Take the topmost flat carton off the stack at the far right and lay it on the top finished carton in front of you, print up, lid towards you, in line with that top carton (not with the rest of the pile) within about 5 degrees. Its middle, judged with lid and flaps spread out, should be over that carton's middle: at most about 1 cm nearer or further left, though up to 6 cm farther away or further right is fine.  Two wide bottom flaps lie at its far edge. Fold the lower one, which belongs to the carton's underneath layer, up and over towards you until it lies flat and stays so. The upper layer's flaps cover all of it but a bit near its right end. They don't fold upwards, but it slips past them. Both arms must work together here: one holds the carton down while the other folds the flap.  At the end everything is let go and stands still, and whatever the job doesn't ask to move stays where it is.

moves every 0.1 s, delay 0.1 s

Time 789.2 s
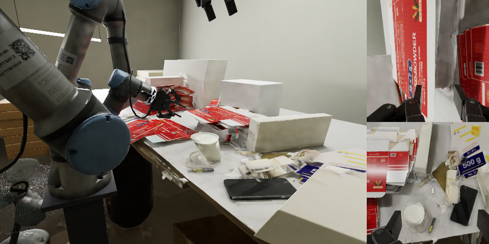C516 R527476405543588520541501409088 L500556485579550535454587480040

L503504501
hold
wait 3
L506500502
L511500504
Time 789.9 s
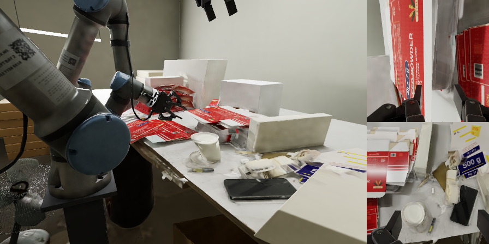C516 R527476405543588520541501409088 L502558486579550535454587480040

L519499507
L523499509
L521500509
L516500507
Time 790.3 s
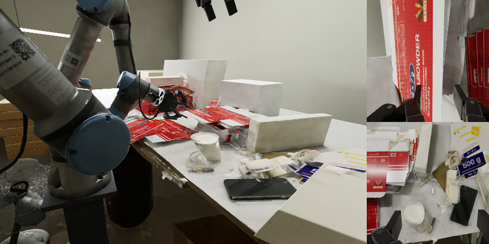C516 R527476405543588520541501409088 L508557488579550535454587480040

L510498504
L508495503
L505491502
L504488502
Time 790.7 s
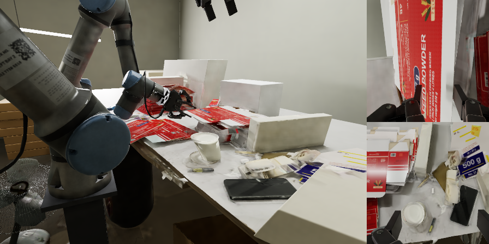C516 R527476405543588520541501409088 L512556490579550535454586480040

L505485502502500495489
L506483503505500490489
L506486503505500489481
L504491502504500492491
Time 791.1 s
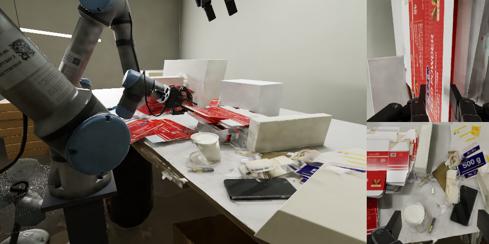C516 R527476405543588520541501409088 L514552491583543536461590483030

L503496501501500496479
L502499501501500498487
L501500500500500500479
L501500500500500500490
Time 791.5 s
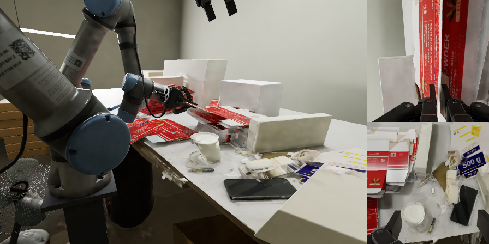C516 R527476405543588520541501409088 L515550491585538537465593485008

L500500500500500500492
hold
hold
hold
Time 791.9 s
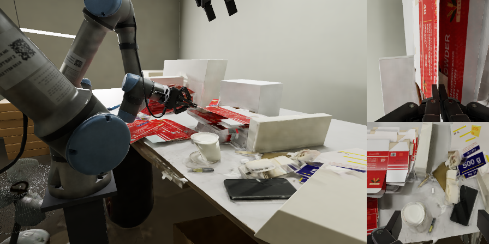C516 R527476405543588520541501409088 L515550491585538537466593485003

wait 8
L494498501
L487496502500499500497
L470491502500497500497
L458489500500495499497
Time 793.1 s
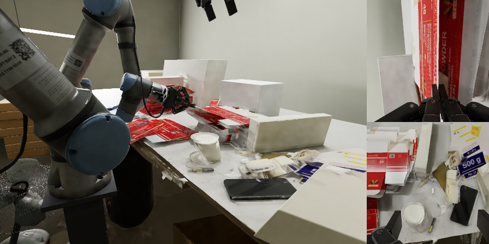C516 R527476405543588520541501409088 L511549492584538539465592485003

L442486496497494505497
L435485494494493512497
L434482492490493518497
L456487494492495513497
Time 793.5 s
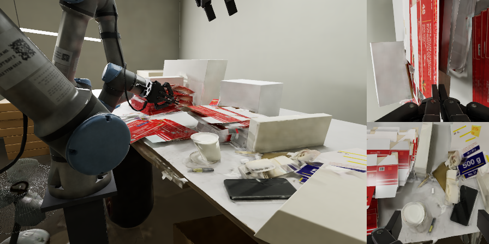C516 R527476405543588520541501409088 L491546490577548542457588478003

L462486493491496512497
L473492494494497509497
L455497490490495515497
L446510487488494519497
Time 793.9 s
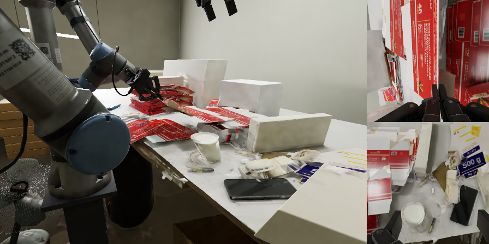C516 R527476405543588520541501409088 L477542488565564541445577467003

L442512485486493520497
L451514487488495517497
L469512492492497511497
L478507495494499507497
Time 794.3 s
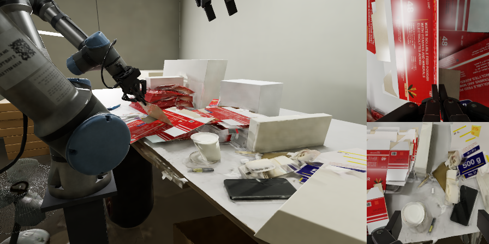C516 R527476405543588520541501409088 L458547483545583534432556453003

L486505497496499505497
L486503497496500505497
L487501497497500504497
L487498497497500503497
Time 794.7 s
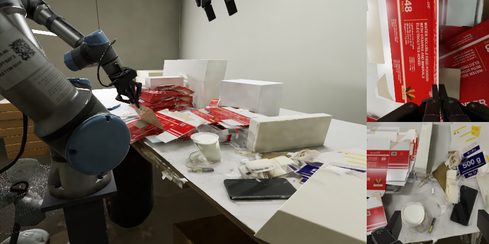C516 R527476405543588520541501409088 L452549482538588529429548449003

L491498500497503504497
L494498503496507504497
L499498510496515506497
L499499514495520508497
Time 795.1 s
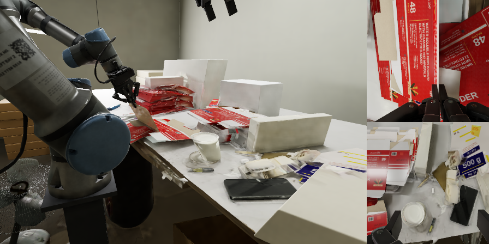C516 R527476405543588520541501409088 L448549483535591522422541453003

L500500516497524507497
L498501515498524504497
L496502514499525501497
L496502514499525500497
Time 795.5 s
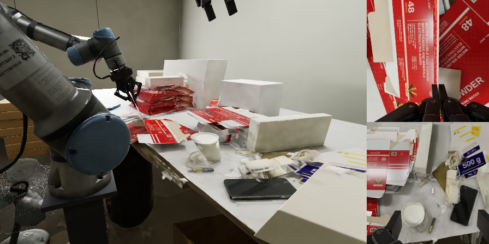C516 R527476405543588520541501409088 L448549489532594509408534478003

L496502514500525500497
L497503514500524499497
L497503514500524499497
L498503514500525499497
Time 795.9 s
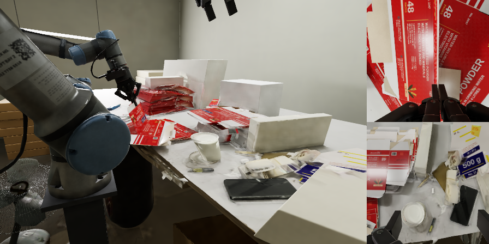C516 R527476405543588520541501409088 L446551494534594497406534507003

L499502513501525500497
L500501514501524500497
L500500511500518500497
L500500508500513499497
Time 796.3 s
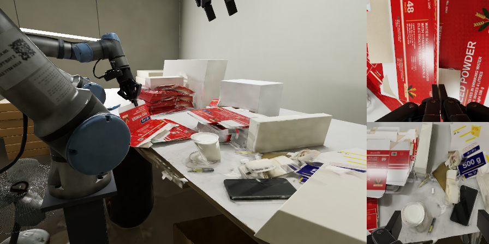C516 R527476405543588520541501409088 L446552498531594488412534535003

L500499503500506499497
hold
hold
hold
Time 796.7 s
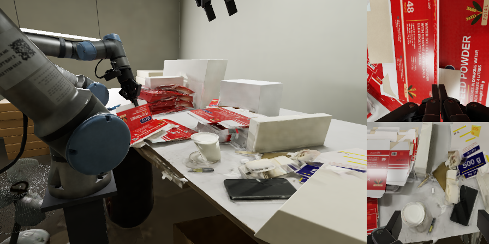C516 R527476405543588520541501409088 L446552499531594486415534539003

hold
hold
hold
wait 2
R496505503500502501500 L500500500500500500514
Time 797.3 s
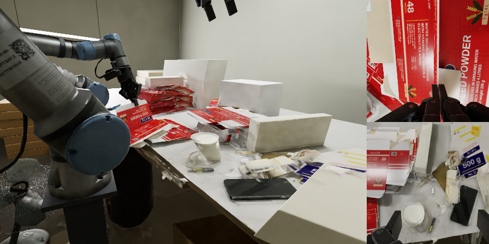C516 R527476405543588520541501409088 L446552499532594486415534539003

R492509506500503501500 L500500500500500500509
R480523514500507503489 L497502502500500502515
R472532519500510504489 L494503503501500503505
R462544527500514505478 L484507507503500507506
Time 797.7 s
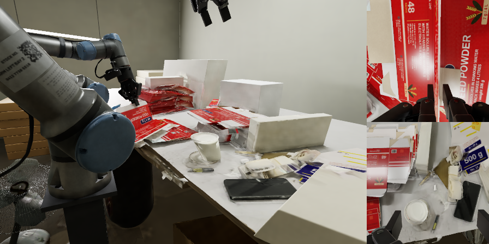C516 R523481408542589518536502407082 L445552500531594487414533539015

R458549530499515506489 L477509510505500509500
R455553532499516506478 L476503511504500509500
R455552532499517507489 L480494510503500507500
R455552532500517506479 L489487506501502502500
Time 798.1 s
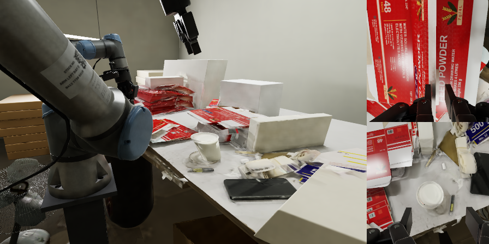C516 R508498419537592510517504402060 L438553503521597491411523540019

R454552532500517506489 L496486502499504499500
R454553532500516506479 L517497495495512493490
R455552532500517507488 L532509489492519490490
R455553533499517507478 L540518485491523488483
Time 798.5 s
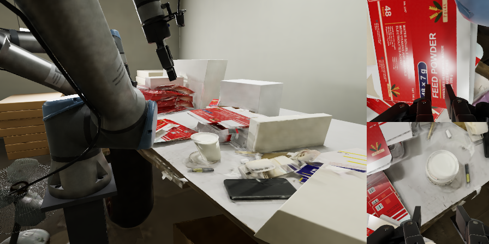C516 R489519432530595502493504400033 L441551502525596485419529550010

R455553532499517506489 L537517485491521489493
R454553532499516506479 L527513489493515492491
R454552532500516506488 L518509493495510495500
R458548530500515506481 L507504497498505498500
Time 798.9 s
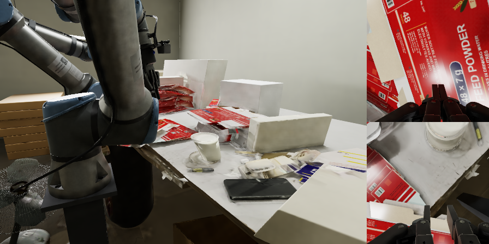C516 R472538444522597496472502404012 L452555499531590470435543562000

R463543526500514505491 L502503498
R475530518499509504490
R483520511499506503500
R493509505
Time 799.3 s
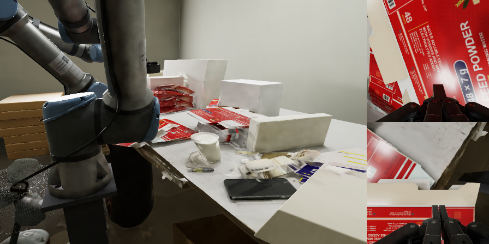C516 R462550451517598493460500409002 L453556498531590469436544563000

R496504502
hold
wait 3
R506504501501500503500 L506503499501500501500
R511507503503500506500 L511507498502500502500
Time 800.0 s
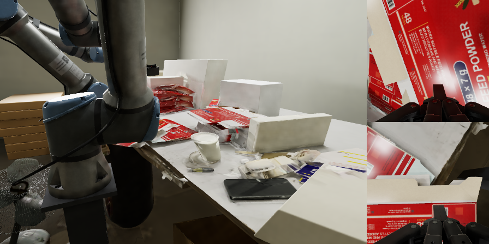C516 R461552452515599493458500409001 L453556498531590469436543564000

R526517507507500514500 L524517496504500504500
R537524509509500519500 L533523495506499506500
R543530510510500522500 L541528493507500507500
R539530509509499520500 L541528494507500508500
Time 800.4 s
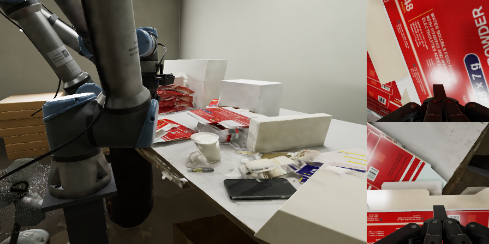C516 R471558454497600501458500409001 L462563497526593474434536566000

R525528507507499513500 L531524496505500505500
R515526505504500507500 L520520498504499504500
R504525502 L507515499
R502526501 L504513500
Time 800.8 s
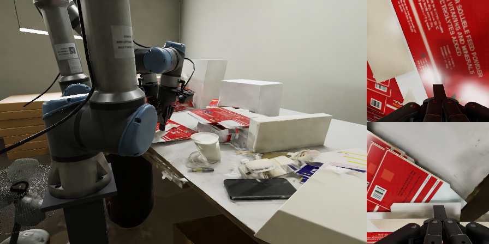C516 R479569457481598509458500409001 L472572495519596481432527568000

R495517502 L500510500
R491507504 L500507500
R490494504 L500504500
R493487504
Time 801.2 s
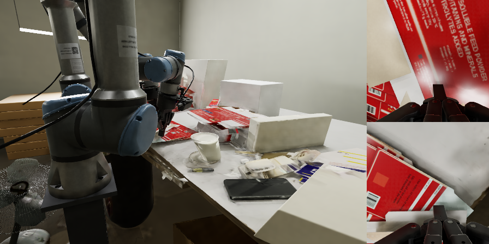C516 R477573458481598509458500409001 L472575495519596481432527568000

R492483504499500498500
R490482507499500497500
R485485508496500491500
R482487510494500485500
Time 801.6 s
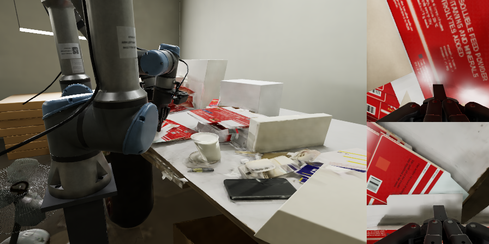C516 R474568459484598507458500409001 L473575495519596481432527568000

R474492514493499485500
R469495516495500489500
R468505516497500493500
R470513515498500493500
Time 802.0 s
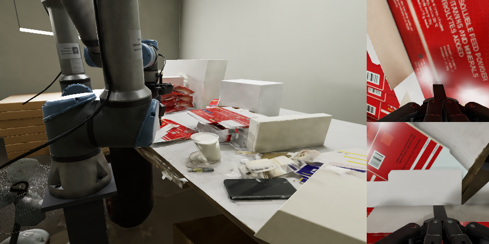C516 R463566464501600499458499409001 L473575495519596481432527568000

R479520511498500495500
R484521507498500496500
R493518503
R496514502
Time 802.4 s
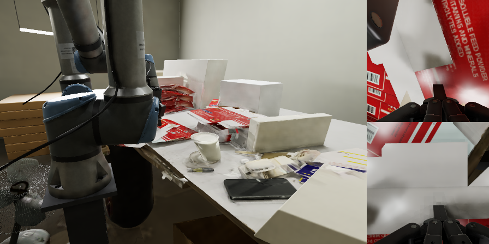C516 R457572467506600497459500409001 L473575495519596481432527568000

R500508500
R500503500
hold
hold
